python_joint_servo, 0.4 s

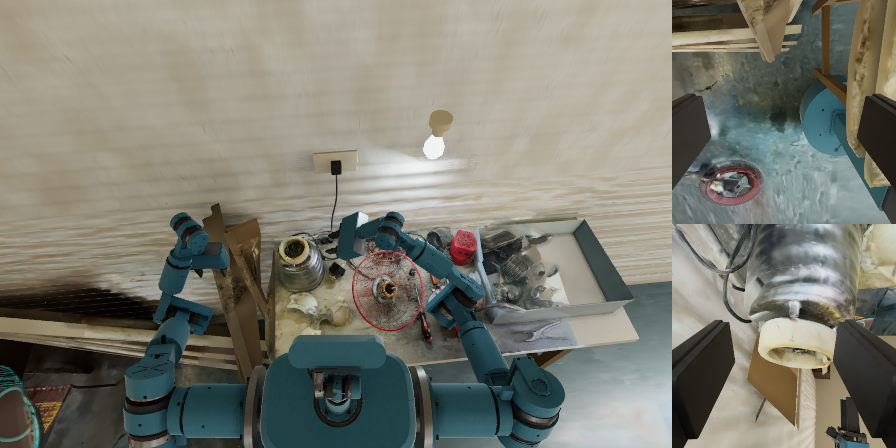R joints 159 -97 34 72 61 -74 -19, 563 26 228, 20 62 -76, -98 16 -13, 51. L joints -131 -78 113 -114 -41 141 -46, 464 418 213, 1 -2 -100, -1 -100 2, 72. Camera -155 -5 1405, 56 1 -83, 0 -100 -1
right.servo_j([2.776, -1.685, 0.597, 1.253, 1.064, -1.297, -0.331])
right.gripper.move(0.051)
left.servo_j([-2.283, -1.364, 1.970, -1.985, -0.723, 2.469, -0.794])
left.gripper.move(0.072)

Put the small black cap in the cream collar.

right.servo_j([2.769, -1.531, 0.729, 1.245, 1.230, -1.502, -0.753])
left.servo_j([-2.289, -1.362, 1.968, -1.979, -0.725, 2.467, -0.790])
